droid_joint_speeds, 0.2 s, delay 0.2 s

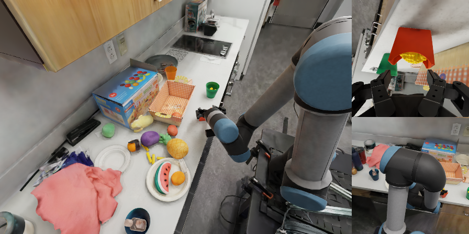R joints -191 -69 146 -214 -134 -155, 425 -118 91, 39 -78 -49, 86 50 -11, 62. Camera 342 486 685, 26 -62 -74, -92 -39 0

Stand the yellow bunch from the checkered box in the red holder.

[0.29, -0.78, -0.03, 1.04, -0.21, 0.32, 0.00]
